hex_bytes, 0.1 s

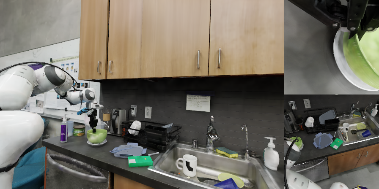R -362 291 1068, 22 95 -23, 61 -32 -73, 5. Camera 504, 0 0 100, 100 -4 0

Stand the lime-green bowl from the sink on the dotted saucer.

800800800800800800FFF
